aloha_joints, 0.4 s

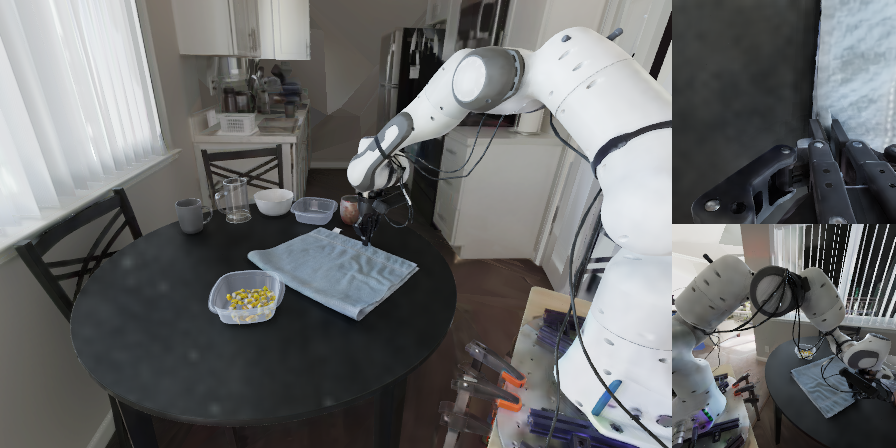R joints -30 52 4 -87 -3 140 -18, 626 -315 22, 0 0 -100, 11 99 0, 9. Camera 142 583 545, 51 -75 -41, -82 -57 1
[-0.525, 0.912, 0.070, -1.519, -0.057, 2.436, -0.311, 0.10]

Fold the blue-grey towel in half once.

[-0.498, 0.794, 0.067, -1.597, -0.057, 2.396, -0.284, 0.00]
